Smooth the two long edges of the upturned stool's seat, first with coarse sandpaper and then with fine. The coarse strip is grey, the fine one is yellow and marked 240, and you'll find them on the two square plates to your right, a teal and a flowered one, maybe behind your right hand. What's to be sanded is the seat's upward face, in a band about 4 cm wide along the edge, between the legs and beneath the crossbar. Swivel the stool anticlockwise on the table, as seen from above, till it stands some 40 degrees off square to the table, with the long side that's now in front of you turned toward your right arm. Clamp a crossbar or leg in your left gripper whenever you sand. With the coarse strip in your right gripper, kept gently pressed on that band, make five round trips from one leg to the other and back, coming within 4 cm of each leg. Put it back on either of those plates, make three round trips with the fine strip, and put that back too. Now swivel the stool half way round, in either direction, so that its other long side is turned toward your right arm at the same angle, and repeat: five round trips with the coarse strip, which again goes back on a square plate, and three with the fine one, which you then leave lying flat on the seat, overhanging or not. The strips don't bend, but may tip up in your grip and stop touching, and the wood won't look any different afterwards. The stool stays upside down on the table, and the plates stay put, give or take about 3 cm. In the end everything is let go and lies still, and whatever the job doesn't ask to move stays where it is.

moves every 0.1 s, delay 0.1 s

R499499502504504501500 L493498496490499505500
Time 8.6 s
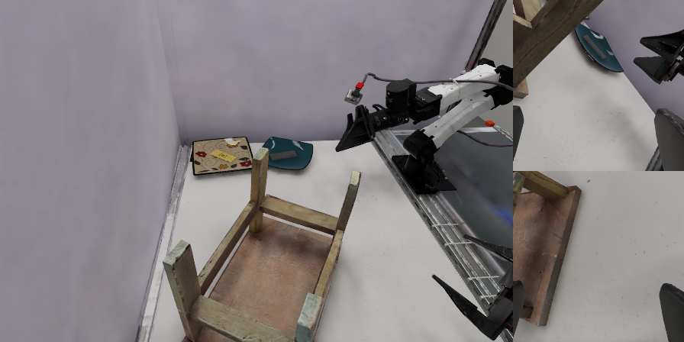C538 R558619431405529491511560579085 L582608328427481565557430543085

R497497503508508502500 L487495491481498509500
R497494491513508503500 L467484477469494512500
R497490477517506504500 L449469464461491514500
R497484465518502506500 L438464454458488510500
R495474460518500508500 L435470450458486505500
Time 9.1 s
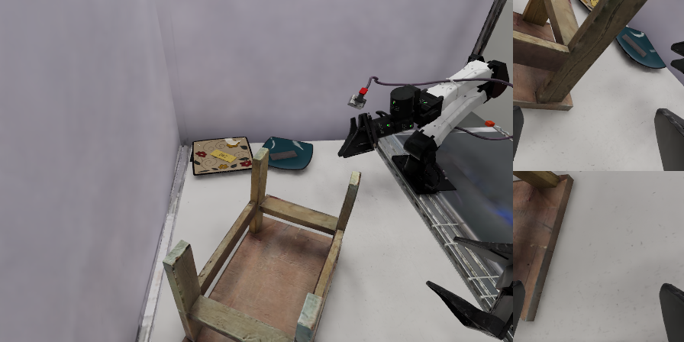C538 R559622425405532494512551585085 L572601322424490564560449562085

R493468458516500511500 L439479450460486499500
R493465455515499511500 L441483449461485496500
R493466453514498511500 L443483448463484493500
R494467452514498511500 L446479448464484493500
R495468451514498511500 L446481461471485492500
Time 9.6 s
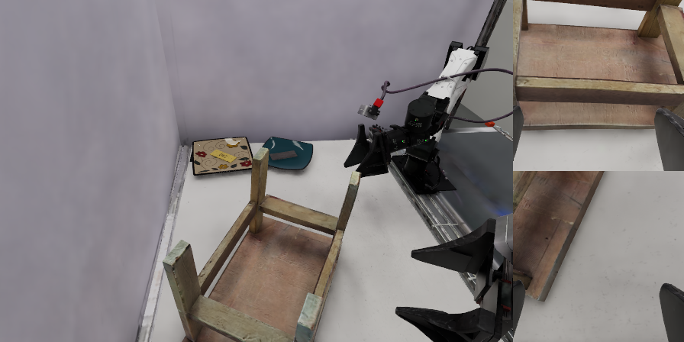C538 R559620405405531491501530595085 L546588305415515551548482586085

R496468450514498511500 L446485475477487492500
R497470450514497510500 L443493503486491493500
R497471450514497509500 L439496522493494495500
R498472451512497508500 L433499535497496498500
R499474452512497508500 L429498538499497501500
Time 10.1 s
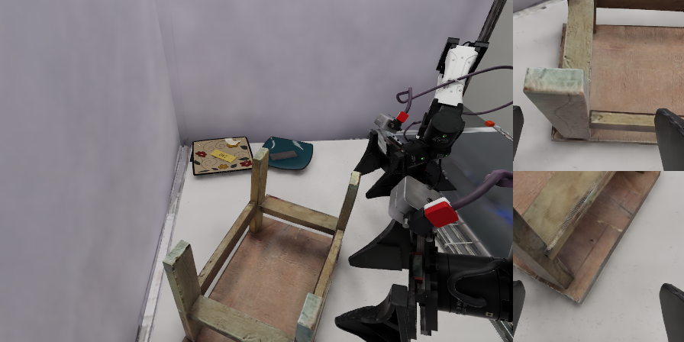C538 R559615383405527487490511599085 L523586303414533538539496592085

R500478459510498507500 L428498535499498503500
R500482466509499506500 L429496533499498505500
R500485477505500504500 L438492527500499506500
R500486483503500503500 L448489523500499507500
R501487492501501503500 L464485516500499507500
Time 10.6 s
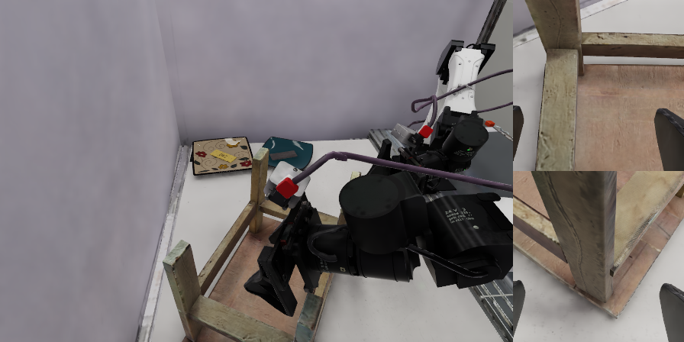C538 R559611368404524484483501599085 L497593318416537539541496591085

R501489496501501502500 L476483511500500506500
R501491498501502502500 L487482507500500505500
R501491498501502502500 L493482504501500505500
R501491498501502502500 L497484502500499504500
R500490497 L498485502500499504500
